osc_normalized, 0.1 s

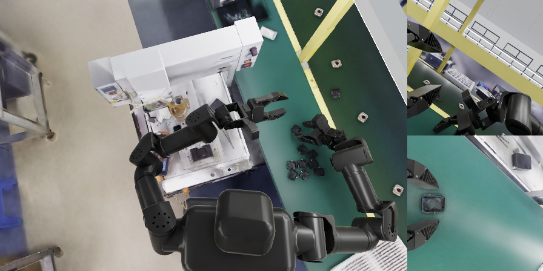R 430 -338 40, 39 42 -82, 73 -68 0, 55. L 464 -191 306, 27 -96 -7, -55 -10 -83, 60. Camera 139 101 1267, 20 1 -98, 3 -100 -1

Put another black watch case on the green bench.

[0.000, 0.000, 0.000, 0.000, 0.000, 0.000, -0.19, -0.035, 0.008, 0.006, 0.038, -0.153, -0.012, -0.28]
